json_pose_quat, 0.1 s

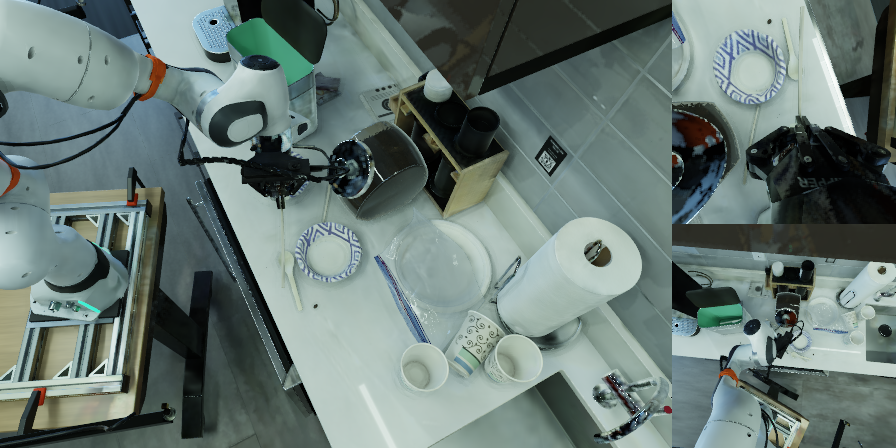R 452 122 84, 1 -28 -96, -100 -2 -1, 3. Camera 544 -410 988, 3 46 -89, 100 -6 0
{"arm": {"position": [0.452, 0.122, 0.084], "rotation": [0.096, 0.705, -0.695, 0.103], "gripper": 0.003}}

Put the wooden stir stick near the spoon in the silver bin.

{"arm": {"position": [0.453, 0.146, 0.119], "rotation": [0.091, 0.620, -0.776, 0.073], "gripper": 0.000}}
